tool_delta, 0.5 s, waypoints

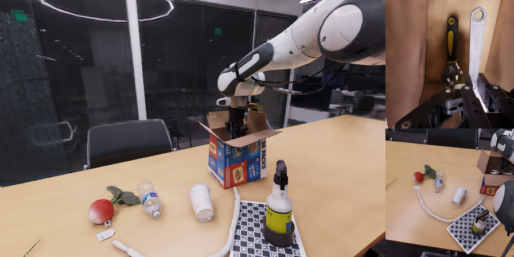R 191 319 816, 1 100 -2, 45 -2 -90, 15. Camera 501, -1 29 96, 100 2 0

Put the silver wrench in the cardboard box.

R503498586502499499485
